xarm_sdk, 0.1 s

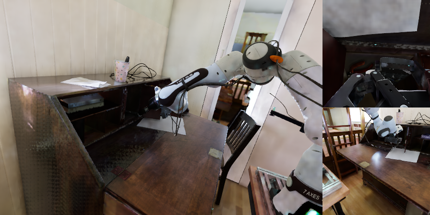R 781 -216 54, 69 7 -72, -9 100 1, 50. Camera 353 587 434, 32 -89 -33, -91 -39 16
arm.set_servo_cartesian([780.9, -215.6, 53.6, 179.4, 43.9, -175.3])
arm.set_gripper_position(489)

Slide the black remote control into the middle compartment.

arm.set_servo_cartesian([823.1, -215.8, 42.7, 181.0, 45.3, -174.1])
arm.set_gripper_position(97)
